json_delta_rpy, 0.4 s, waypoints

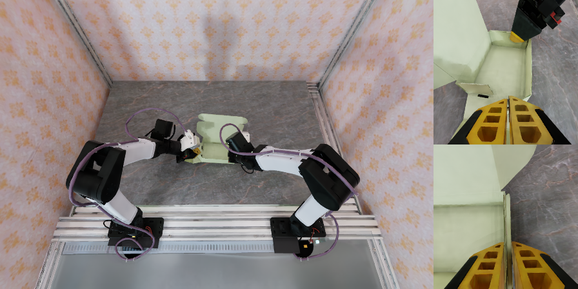R 302 -83 34, 53 16 -83, 0 -98 -18, 6. L 293 81 68, 13 -80 -58, -99 -16 0, 0. Camera -111 2 851, 49 0 -87, 0 -100 0

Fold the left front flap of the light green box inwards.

{"right": {"position": {"x": 1.6, "y": 0.2, "z": 0.8}, "rotation": {"roll": 0.5, "pitch": -0.3, "yaw": -0.1}, "grip": 0.00}, "left": {"position": {"x": -3.4, "y": 26.2, "z": -4.7}, "rotation": {"roll": 0.0, "pitch": -1.2, "yaw": -0.5}}}
